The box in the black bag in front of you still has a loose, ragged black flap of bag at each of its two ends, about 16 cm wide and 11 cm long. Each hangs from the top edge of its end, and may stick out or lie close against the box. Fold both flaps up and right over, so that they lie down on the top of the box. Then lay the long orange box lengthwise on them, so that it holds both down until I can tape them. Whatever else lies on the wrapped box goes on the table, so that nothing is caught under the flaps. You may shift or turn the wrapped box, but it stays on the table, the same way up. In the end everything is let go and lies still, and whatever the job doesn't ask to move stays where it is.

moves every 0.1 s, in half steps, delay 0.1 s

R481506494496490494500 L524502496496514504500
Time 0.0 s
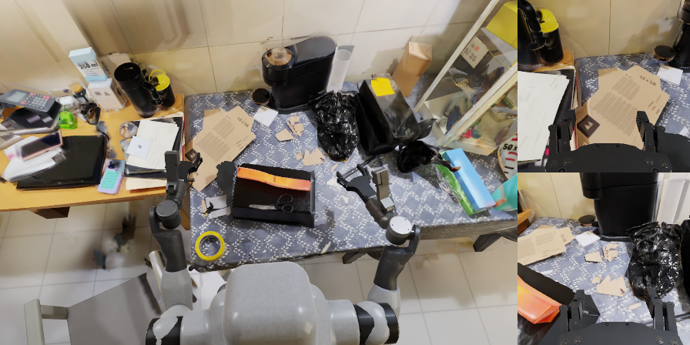C563 R578736372465527590593500537072e591759246 L437738388506528596600501493073e436762258

R461510487493478489500 L549504492493528509500
R430520476488462481491 L581504487487548515500
R411528469484450475491 L603504483484560519500
R403530466482446471488 L605504483484564523500
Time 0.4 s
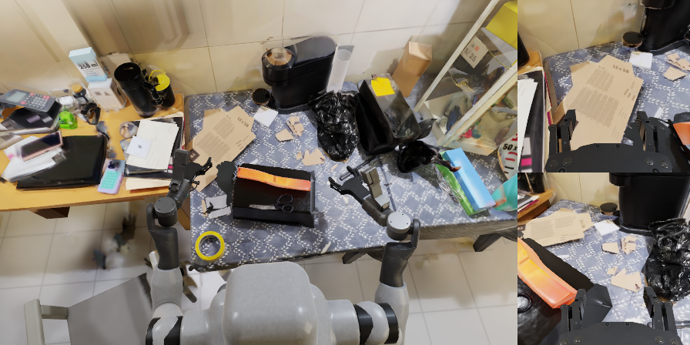C563 R567739368451536579584494554067e599755248 L450739386528536589594506468073e428758260

R403530466482446471492 L609504483484566523500
R401528466482444471489 L607504485484566523500
R403528466482444471493 L605504485486564521500
R405528466482444471489 L605504485486564521500
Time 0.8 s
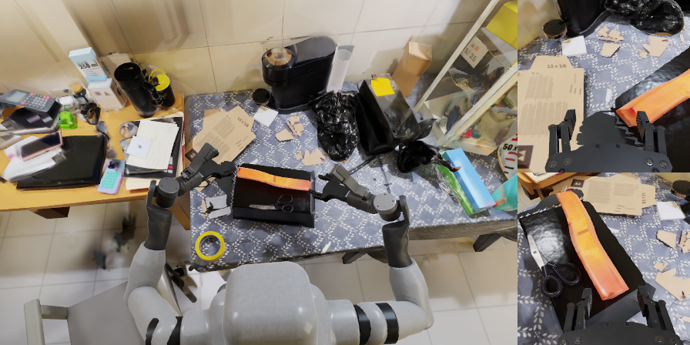C563 R547745361434557550554489583054e614743262 L474741381559552562567511427073e412744274

R405528466482446471493 L607504485484566521500
R407530470484446471490e497424625 L603504487484566523500
R407532470484444471494e475426629 L601508489486564523500
R420540475483446469500 L593518490486564521500e571394602
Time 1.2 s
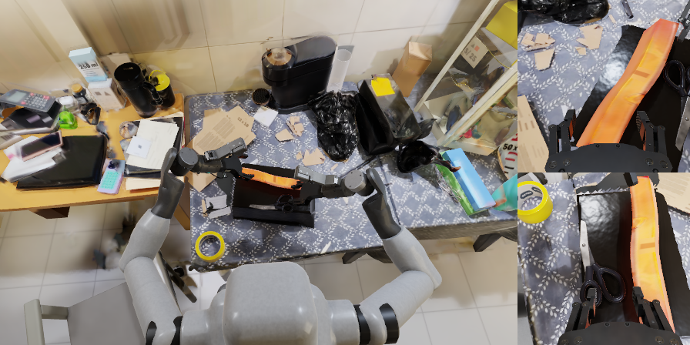C563 R528751354434574515516494599043e616730285 L495743377571567523524507403073e415727294

R422542477484448471500 L585528489486564521500e580362596
R449538486489466483500 L546534500491540517500
R480536498495484488500 L515536509497520514500
R496522498498496496500e497482512 L504522502497508506500e521470514
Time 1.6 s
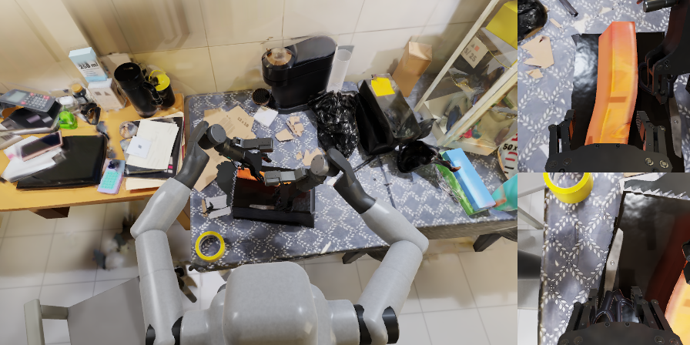C563 R515758350446583489486503599041e607719303 L510748375566574491487500401073e427708310

R498506498e502484506 L500508502
R504502504 L498500504
hold
hold
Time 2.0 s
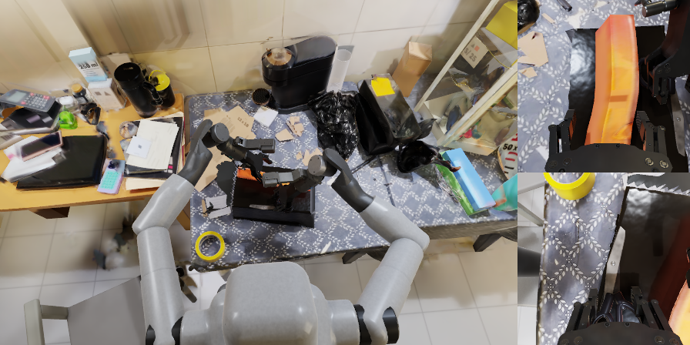C563 R514760349447584488485504599041e607718304 L510750375564576489484498401073e430705311

hold
R498500500 L504504500
R498502498 L506510498
R498504498 L506512496
R498506496e508474505 L506516496e496488500
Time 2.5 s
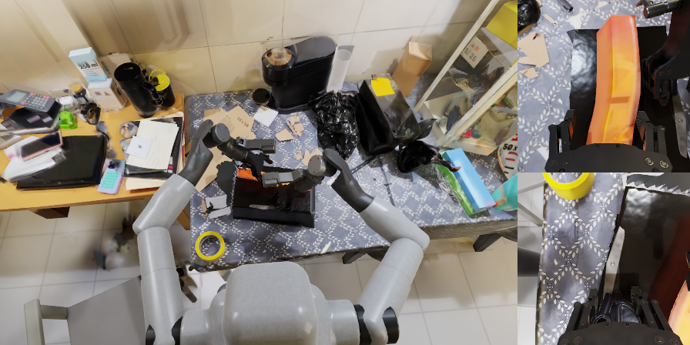C563 R514760350447584489485504599041e607717304 L511751375564576489485499401073e430704311

R498506494e510466505 L506516496e496484502
R504506500500502496500 L498516500
R500504498 L500514500
R498504496 L504512498
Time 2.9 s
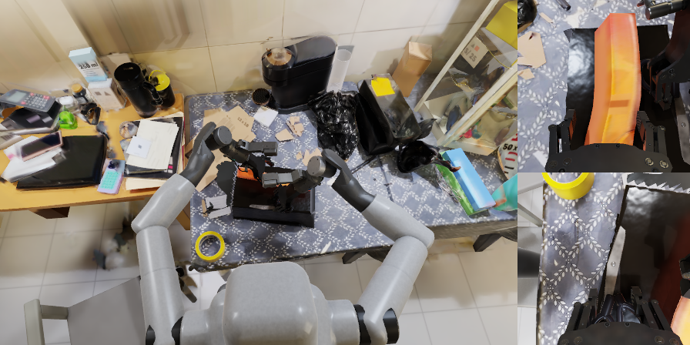C563 R514762349447584488486505599041e608713305 L512754374564576489484499401073e430703311

R498504496e506476503 L506514496e498490500
R498506496e508472503 L504516496e498488500
R504506500 L496518500
R502504498 L496514500
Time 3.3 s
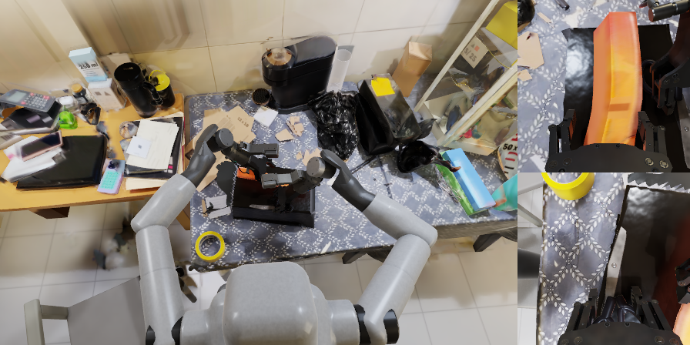C563 R514762349447584488486505599041e609710306 L513756374564576489484499401073e430702312

R500504500 L498514500
R500504498 L500516500
R500506498e504480502 L500514500e500490502
R500508498e504478504 L500510498e498484502
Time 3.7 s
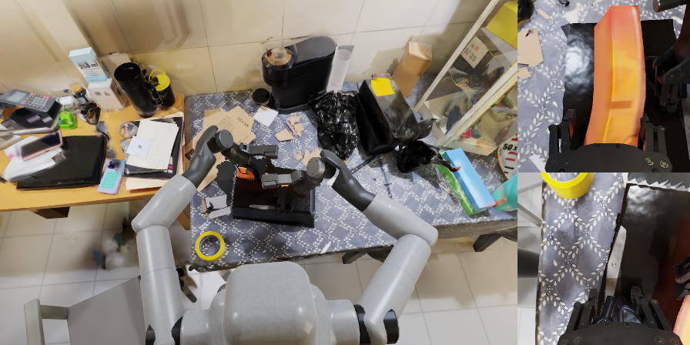C563 R514763349447584488486505599041e609710306 L513758374565575489484499401073e430703312

R504508502 L496504500
R502506502
R502506502
R500508500
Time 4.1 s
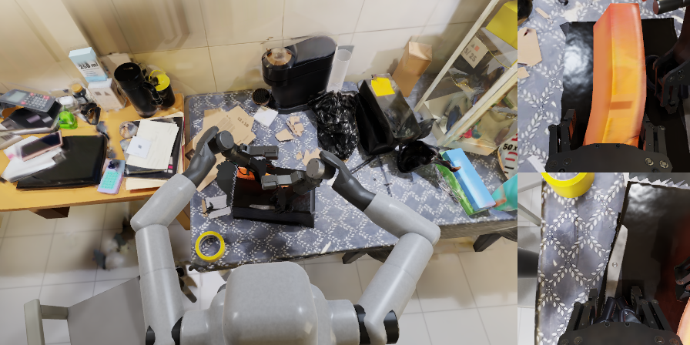C563 R514764349447584488486505599041e610707306 L513759374564576489484499401073e430701312

R500510500
R502510498e502488502 Le498484500
R500500500
R500500500500500500500 L500500500500500500500
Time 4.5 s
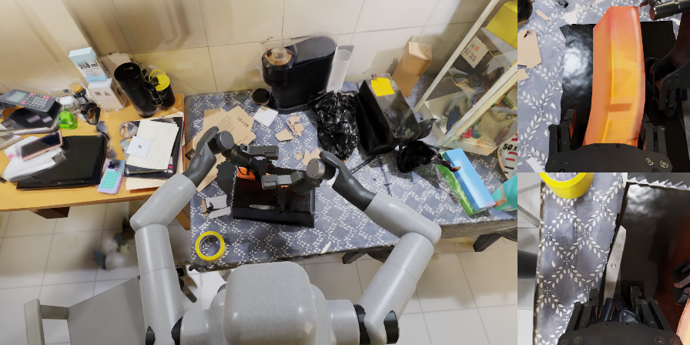C563 R513764349446584489486504599040e610707306 L514759374565576489484499401073e430700312

L506498498
L504500498
R500502500500500500460 L502500498498500498460
R500502500500500500460 L502500498498500498460
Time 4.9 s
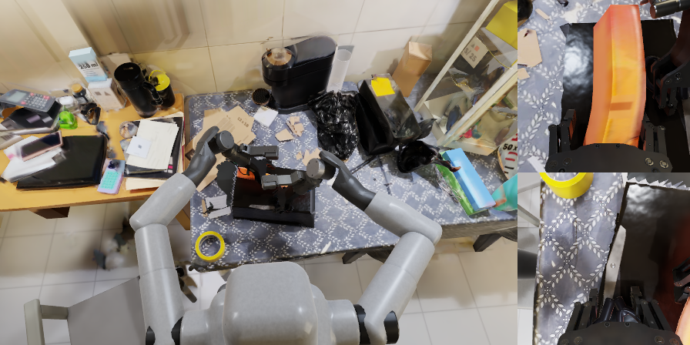C563 R513764349446584489486504599034e610706306 L514759374565576489484499401067e430699312

R500500500500500500473 L504500500500500498460
R500500500500500500477 L504500498500500498460
R500500500500500500477 L502500498500500500460
R500500500500500500477 L500500498500500500460
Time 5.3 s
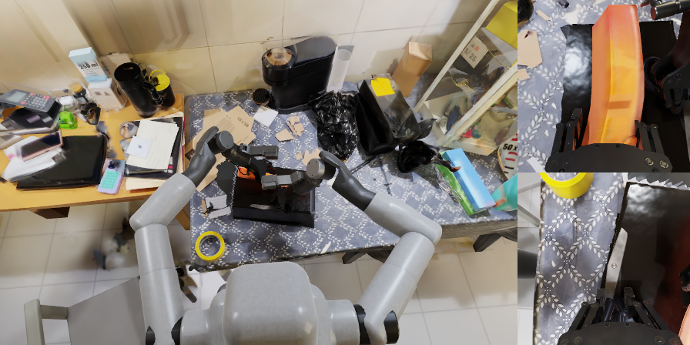C563 R513764349446584489486504599024e610706306 L514759374565575489484499401057e430699312

hold
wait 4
R503478492 L500488500
R507456485 L500474500
R550458476500512502490 L500462502
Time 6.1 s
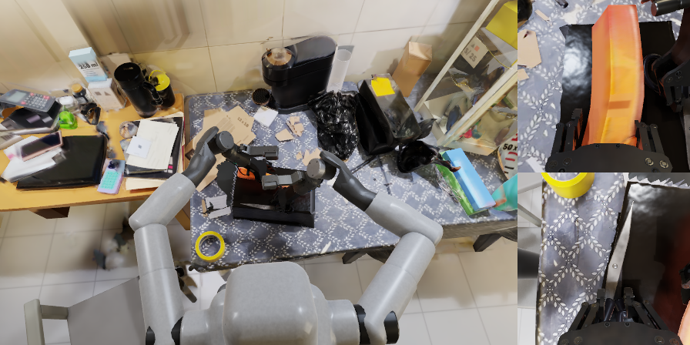C563 R514762348447584488486505599023e612705304 L514758373565575488484498401057e430699312

R596476472502526502490 L502458504
R626494467500532500490 L502458504
R627496461500532500490 L502458502
R630500471500538498490 L502462498e496468498
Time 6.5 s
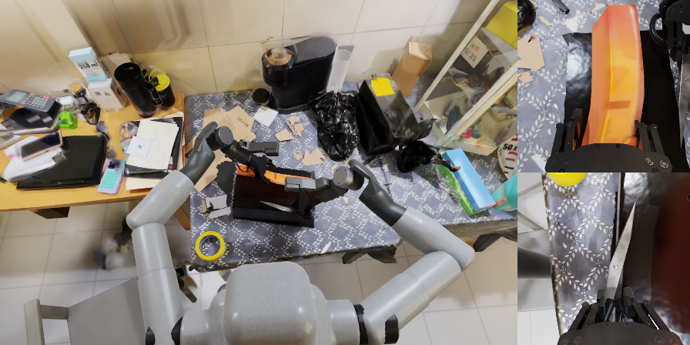C563 R537758342445583500507505600023e627700285 L514751373565575488484498401057e428695312

R629502477500542500490 L501466494e492466499
R626508489500556500490 L495478468502498502490
R622512498500568498490 L495484440502494500490
R620518500500570498490 L495492398500492500490
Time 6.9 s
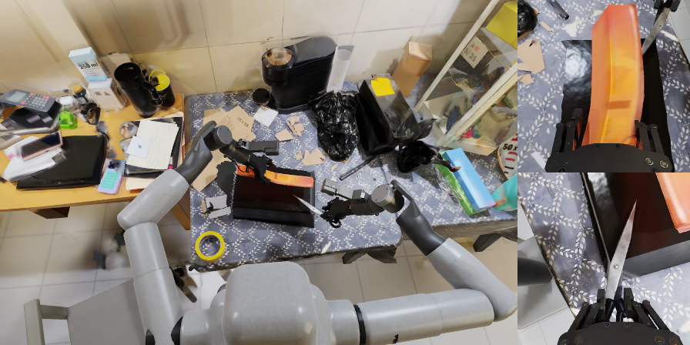C563 R560758340448583519540504592023e636694262 L513747369565575490486498401057e423691310

R618522500498570500490 L495496374500490500490
R606548495498564500490 L496500358500490498490
R594570492498558498490 L494502358502490498490
R571600484496550500490e497474488 L495514368502492500490
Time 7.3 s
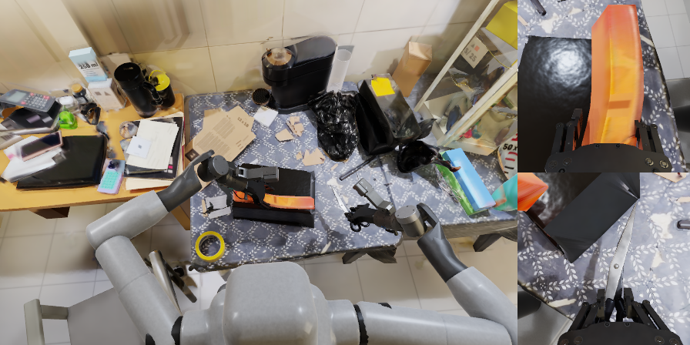C563 R584765342463583542578503562023e636686245 L512748345565575496496498400057e406692299

R555616485496542500490e501486516 L496524378500492498490e447548442
R531614481494522501490 L497564414500494498490e468564459
R509600487496506500490 L500598448
R499568492 L502620472
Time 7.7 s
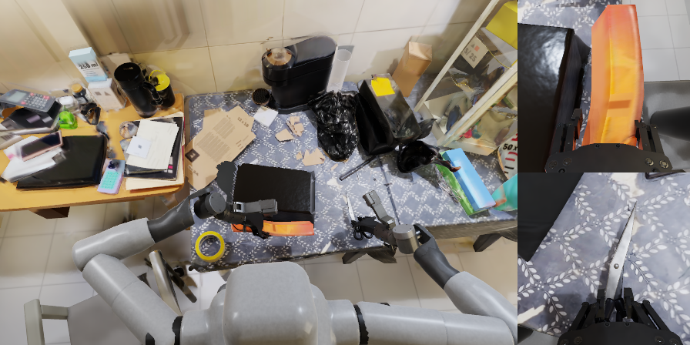C563 R593785340473583549591504542023e636685246 L511757325566575500501500400057e396700289

R499542494 L500626480496498500490
R500518498 L501610490
R500508498 L501592494e512548495
R500504498 L502560498e510538495
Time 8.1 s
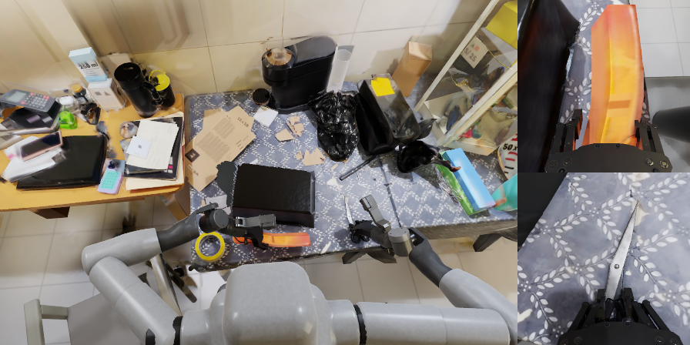C563 R593792340474583548591504542022e637688250 L511780322565576500502499400057e397709288

R500504498 L504536496
R500504496 L506512501
R500502496 L504504502
L504498502
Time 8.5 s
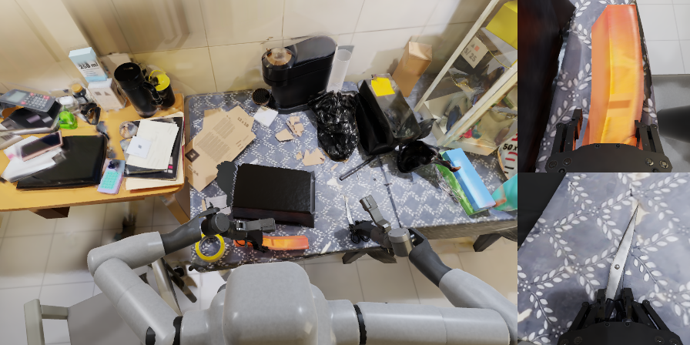C563 R593792340474584548591504542022e637688250 L510787322565576500502498400057e398714287

L504498502
L504498502
L504498502
L502498502
L502498502
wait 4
R500500502500500500521 L500500502500500500516
R500500502500500500521 L500500502500500500516
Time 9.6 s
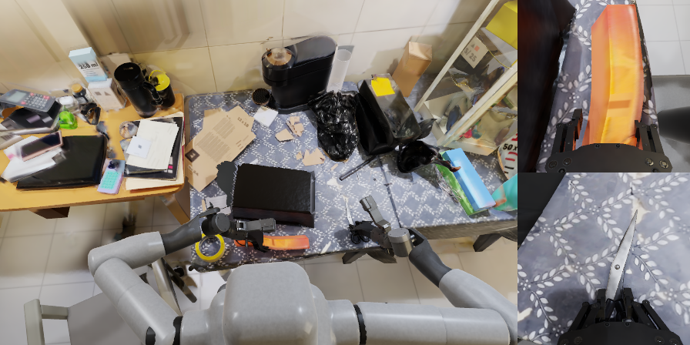C563 R593792339474584548591504542023e637688250 L511787322566575500502498400058e398714287

R500500502500500500518 L500498500500500500514
hold
hold
hold
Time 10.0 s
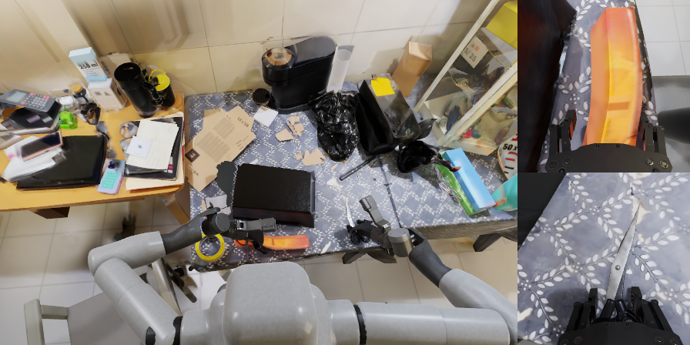C563 R593792339474584548591505542041e637687250 L511786322566575500502498400072e398714287

hold
R502490498 L492478501
R504478496 L484452501
R504454496 L472430504502498498500
R504440496 L462424507504496498500
R494442499 L423444517509480487500
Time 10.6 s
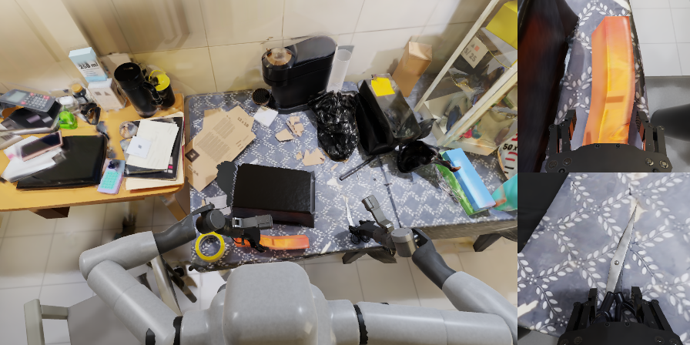C563 R594787338474584547591505542041e636685247 L507777322566575500503498400072e394709282

R480452502 L390464523512464477500
R451470508 L365486521510454473500
R427484514 L365490517510454473500
R415494515510496505506 L363496522510456473500
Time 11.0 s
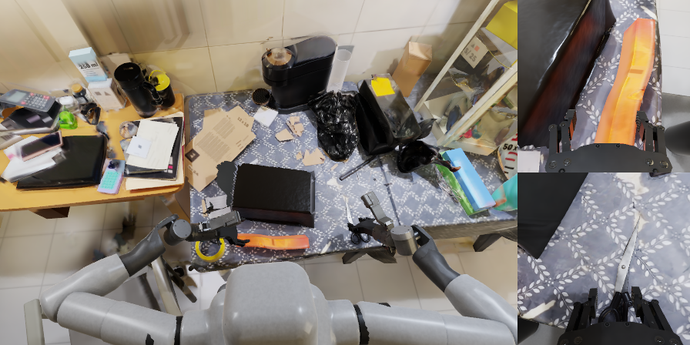C563 R589780338475584548591504541041e636684244 L486768327575562524527504404072e382702259

R419498515521494508506 L364500526510456473500
R430510506529494514515 L369508545508456475500
R434516502536492517512 L374516557508458477500
R446522497534492517518 L400522573508464479500
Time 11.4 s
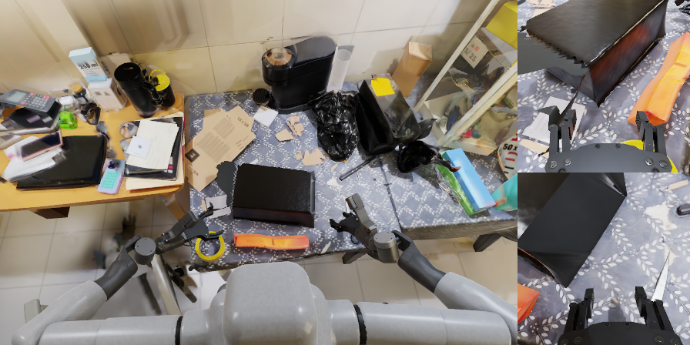C563 R572779343466568564589502546057e637688250 L458767337574540554558503419072e379696243

R450522496531492515512 L418526579506468481500
R466520497523496510511 L466520573505478488500
R476516496515498507505 L497518562501488494500
R490508499506498503500 L511508533
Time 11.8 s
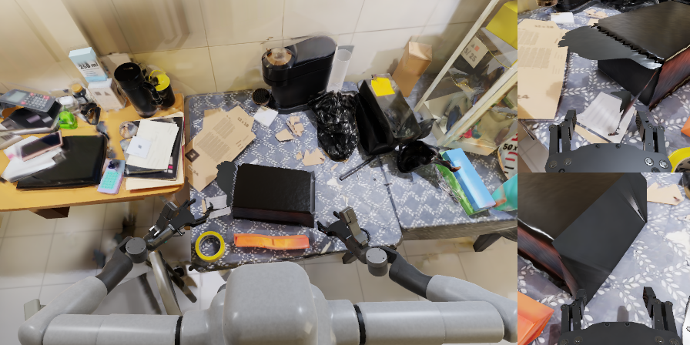C563 R564781343458553574587500549070e637692255 L448770350567532567571500429072e379699247

R498506498 L503502514e502516502
Le501510494
L502504498
L502506498
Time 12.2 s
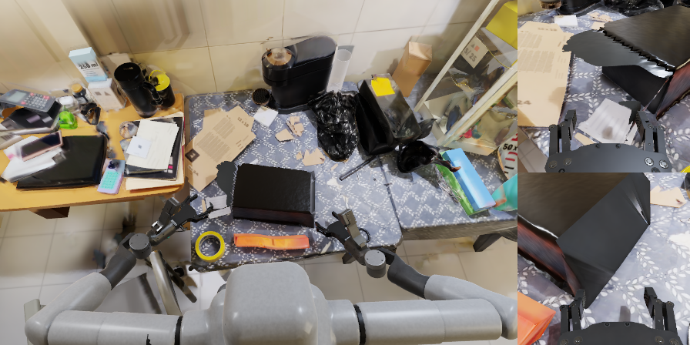C563 R563782343457552574587500550071e637693256 L448770353567531568572499430072e380702249

L502504498
hold
hold
hold
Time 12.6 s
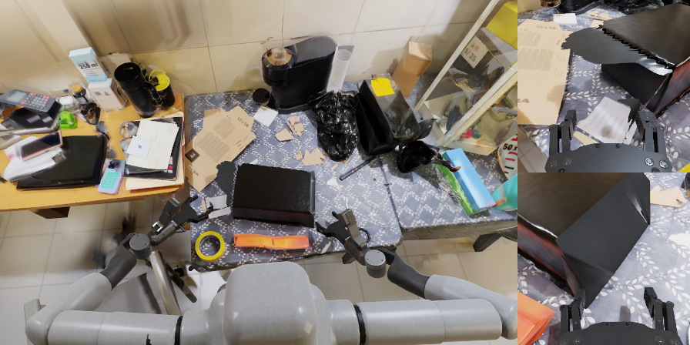C563 R563782343457552574587500550071e637693256 L449771353567532568571499430072e380702249

hold
R489512513502502500500
R480524526
R484520525
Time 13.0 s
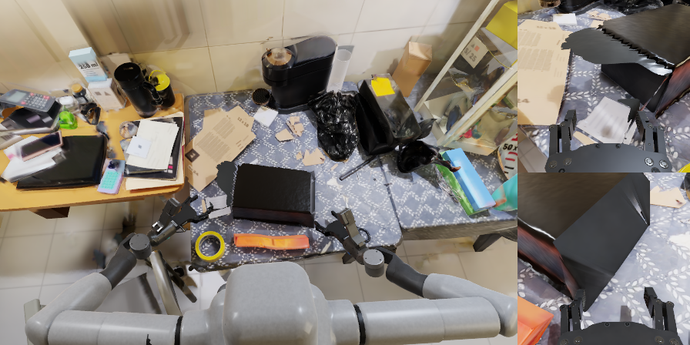C563 R562784345458551575587500549071e636695258 L449771353567532568571499430072e380702249

R496508522
R502498522
R502496520
R517502515 L513506513
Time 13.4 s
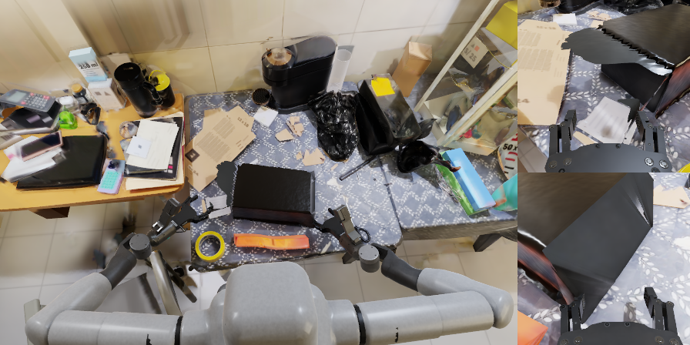C563 R561786348458552575587500549071e636698261 L449771353567531568571499430072e380703249

R529506512 L524512526
R545504508 L515510539
R552500504500498500500 L498502546
R562482501506494503500 L485476533509502493500
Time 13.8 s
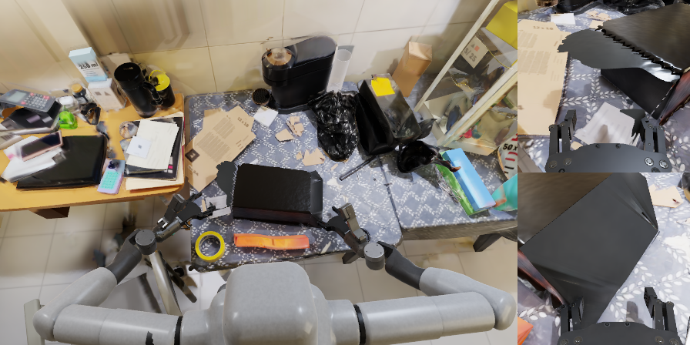C563 R566787350457551574587501550071e636697260 L452773358567532567571499430072e381705253

R568462502512494505500 L480456520517504485500
R560428503517494507500 L489438511513510489500
R547398504521492510500 L505428508506516496500
R513374515515482509500 L523404516504522498500
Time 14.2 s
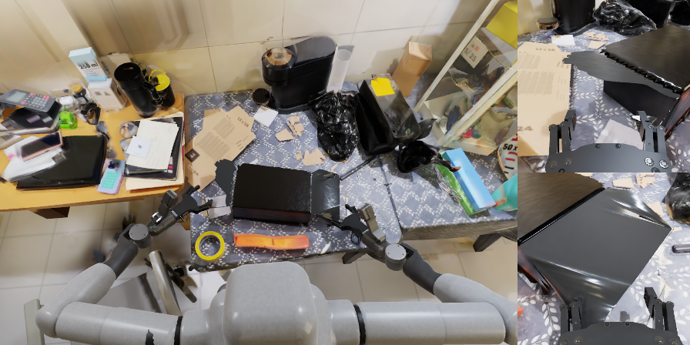C563 R577777349450542576584501555072e637690253 L451764361573521564566499425072e381706255

R484370519506472503500 L536394519504526498500
R451370532506468499500 L556406521506526498500
R433384536506468499500e501498508 L572426520506526498500
R409414534502472498500e503516532 L587458511497520508500
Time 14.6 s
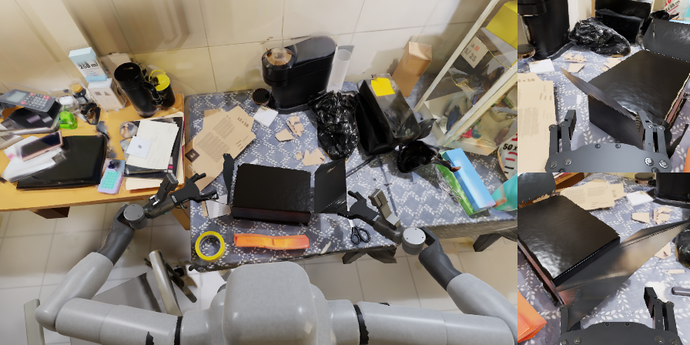C563 R573754353435538566572501570072e636685247 L460746364584519550551499414072e382705258

R398446531498478494500 L591478504490512521500e513512535
R389482521495484492500 L596500496488508525500e515514539
R389504517497488490500 L594516496488508523500
R400538508493488489500 L582542493488510525500
